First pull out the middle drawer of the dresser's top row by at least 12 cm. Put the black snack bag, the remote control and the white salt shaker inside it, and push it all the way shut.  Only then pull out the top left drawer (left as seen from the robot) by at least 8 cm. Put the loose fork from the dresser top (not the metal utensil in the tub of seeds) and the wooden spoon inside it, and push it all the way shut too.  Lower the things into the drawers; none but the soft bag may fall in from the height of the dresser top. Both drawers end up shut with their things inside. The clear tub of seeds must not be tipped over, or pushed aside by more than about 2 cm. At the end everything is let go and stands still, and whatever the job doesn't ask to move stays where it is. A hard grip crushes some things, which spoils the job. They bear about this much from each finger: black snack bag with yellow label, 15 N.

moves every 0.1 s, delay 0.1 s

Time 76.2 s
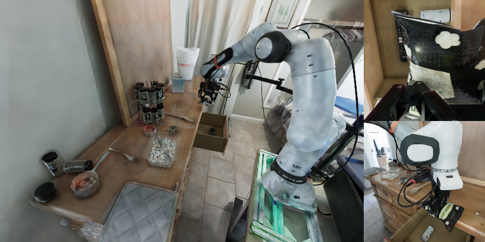C533 R558626507498600500405498530057e597510405

R541519480502500503500
R536525481502499502500
R531530482502498502500
R524535484502497501500
R518539486501496500500
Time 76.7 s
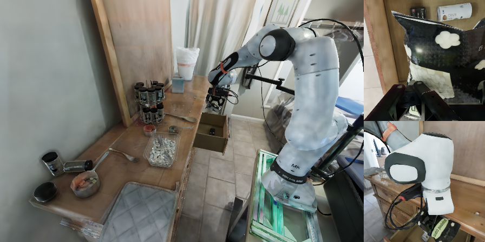C533 R571636504497600500406497533057e600509406

R513543490501494500500
R509546492501493500500
R506548494501492500500
R504549495501492500500
R501548496501491500500
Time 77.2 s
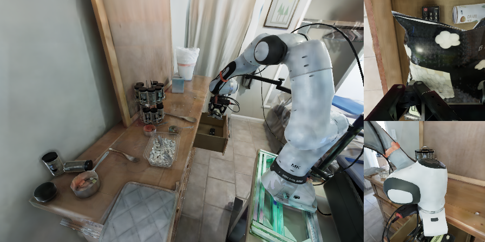C533 R576650502499600499405499530057e599514410

R499548498502490500500
R497547500502490500500
R497547501502491500500
R497533502502492501500
R497531503502493501500
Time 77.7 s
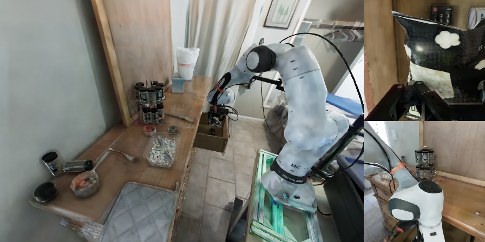C533 R577670500501600498403502523057e596524417

R497527503502494501500
R496526503502494501500
R496519502502495502500
R496517501502495502500
R496515501502496502500
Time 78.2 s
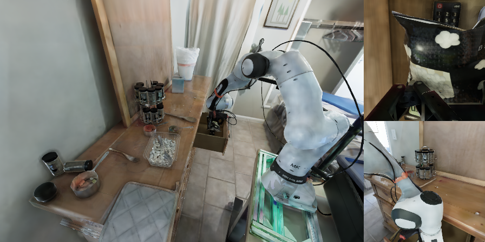C533 R577678501502600498402502520057e594530421

R497513501502496502500
R496512501502496502500
R496512500502496502500
R496511500502496502500
R496511500502496502500
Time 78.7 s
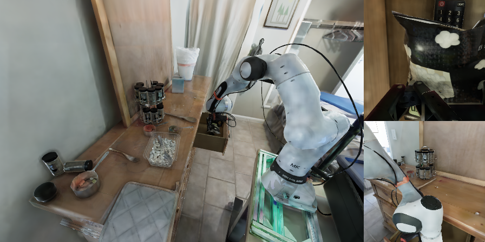C533 R577683501502600498402502520057e594534422

R496510500502496502500
R496507500502496502500
R496504500502496502500
R496501500502496502500
R496500500502496502500
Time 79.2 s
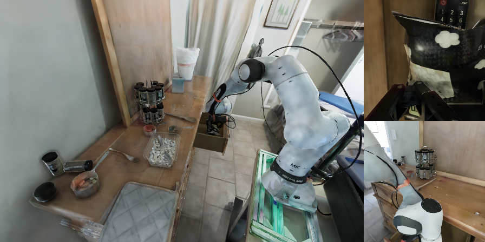C533 R577685501502600499402502519057e594536423

R497499499501497502500
R499500498
R501500497
R501500497
R501499496
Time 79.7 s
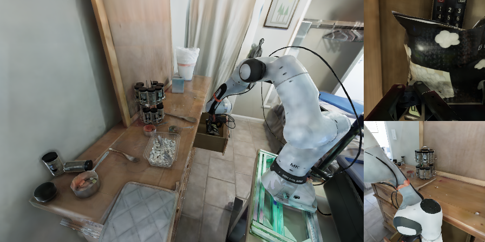C533 R576686502500600500401500516057e595536424

R501499496
R501498497
R501498498
R500497499
R500497499
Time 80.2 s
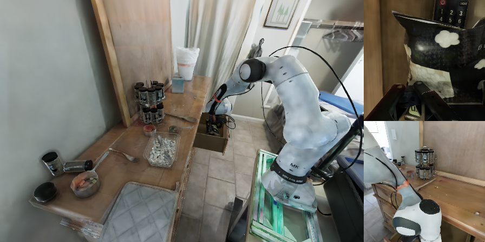C533 R576686501500600500401500516057e595536424

R500497500
R500497500500500499531
R500497499500500499531
R500498499500500499528
R501499498500500499519
R501500499500500499510
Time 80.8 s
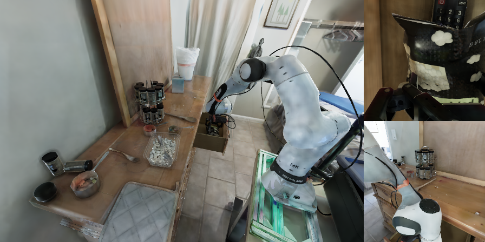C533 R576685501500600500401500516087e595536424

hold
hold
R502500501
hold
hold
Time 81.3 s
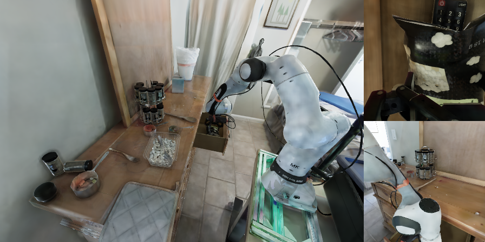C533 R576685501500600500401500516088e595535423

hold
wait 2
R500476499499499501500
R500453499497498501500
R502432495493493503500
R504419490489488505500
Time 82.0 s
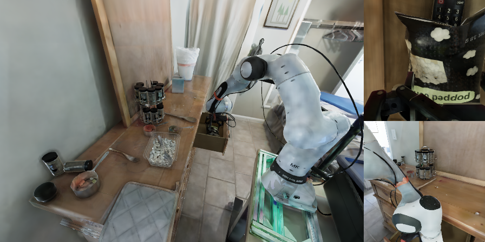C533 R576677502500600499401500515088e597530421

R508424485487483509500
R511435481486479512500
R514451476488477514500
R514463474490476516500
R515473469493476518500
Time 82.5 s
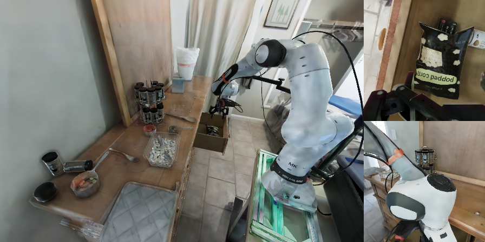C533 R581653498493598484401492492088e607516415

R515477466495476520500
R518482463499478522500
R520484461502480523500
R522488460506482523500
R523492461509485522500
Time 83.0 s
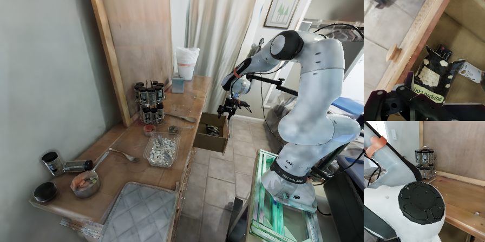C533 R590649485476594477410470468088e619509410

R523498464513487522500
R523503465514488521500
R523510468516489520500
R522515472517490519500
R518522477518491518500
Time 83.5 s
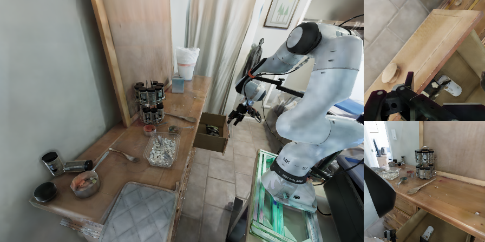C533 R601652471456588483426454451088e630505405

R515528481518492517500
R509535488517493515500
R505542493516494514500
R498547500515495512500
R493550504513496510500
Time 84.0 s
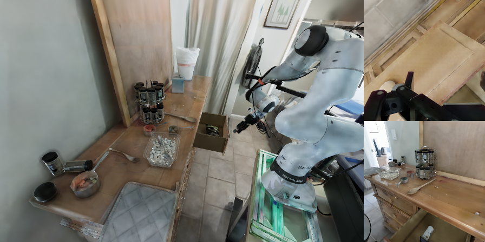C533 R606664461442581493440451437088e640509407

R480541512510498508500
R469532520507499507500
R458520528505499506500
R453512532504499505500
R450509533503500505500
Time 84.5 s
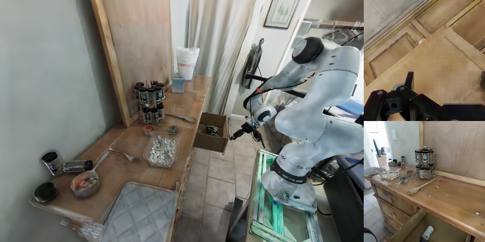C533 R598674459437577493446450433088e645518415

R447507533501501505500
R443507533500501505500
R442507533499502505500
R441507533499502506500
R442508532499502506500
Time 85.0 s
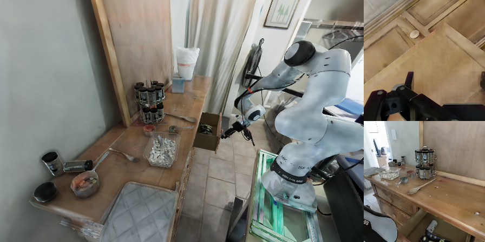C533 R581675464435575489450447432088e639523420

R442508532498502506500
R442508532498502506500
R442507532498502506500
R441506531498502507500
R440506531498501507500
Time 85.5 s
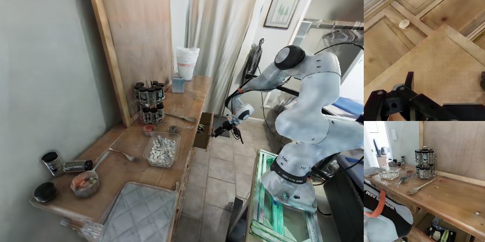C533 R566677468433573486452443433088e633529425

R440505530497501507500
R440505530497501508500
R443505529497501508500
R454504526498501507500
R460504525498502506500
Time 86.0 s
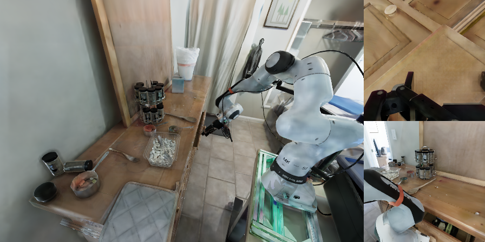C533 R547678473430569482456439434088e626535429

R464503524498502506500
R471502522499502506500
R472501521499502506500
R474501520499502506500
R474500520499501505500
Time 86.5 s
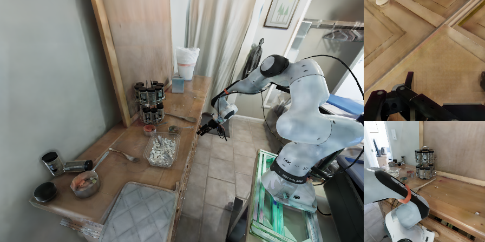C533 R540679475429568481457437435088e622540430

R478500519499501505500
R478499518500502505500
R479499518500502504500
R479499518500502504500
R478499518500502504500
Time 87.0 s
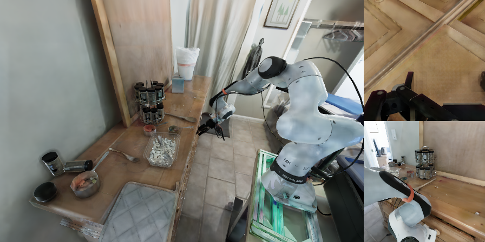C533 R537680476429567480458436436088e620541431

R478499518500502504500
R481499517500502504500
R484499517500502504500
R486499516500502504500
R488499516500502504500
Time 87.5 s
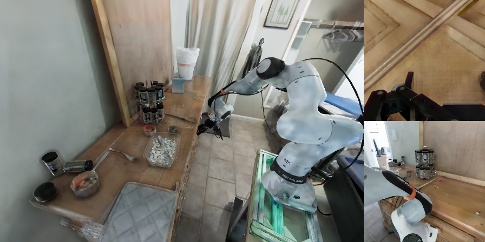C533 R534680477429567480458436435088e619543431

R488499515500502504500
R488499515500502504500
R489499514500502504500
R491498512500502503500
R495498508
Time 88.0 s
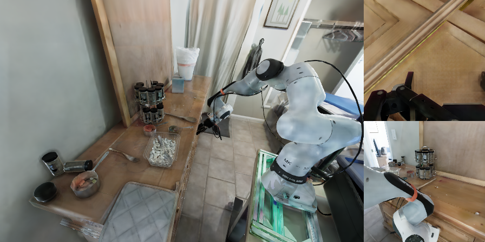C533 R533680479427565480459435436088e619544432

R495497507
R495496506
R494496505
R494496505
R494496505
R494496505
R494496505
R494496505
R494496505
R494496505
R508484501
R522472497499501502500
R528467485498500503500
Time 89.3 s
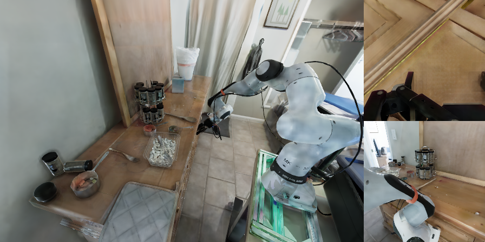C533 R533679480426564480460434437088e621544432

R534466470497499504500
R533473452496498503500
R529479440496497503500
R523484434496496502500
R519487432497496502500
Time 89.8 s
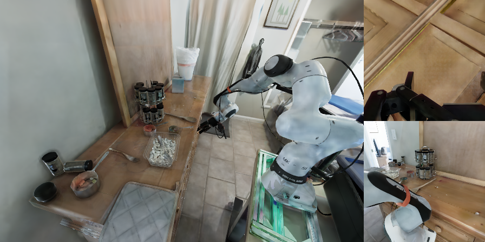C533 R538672471422558476464428441088e628539430

R516489433498496502500
R515490434498496503500
R514491435498497502500
R514492436499497502500
R513492436499497502500
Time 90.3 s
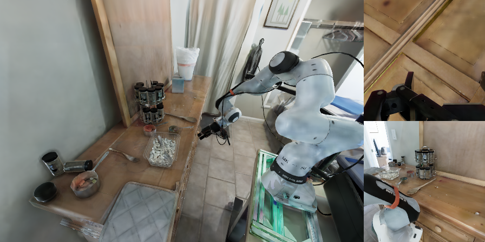C533 R537671452420552470470422445088e631536428

R512493437500497502500
R511494438500498501500
R510496439500498501500
R509498439501498500500
R508499439501498500500
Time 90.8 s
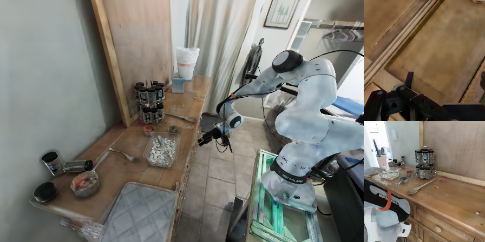C533 R535669434417545466477418448088e634535428

R506501439501498500500
R504503439501498501500
R502505440
R501506441502499501500
R499507441502499501500
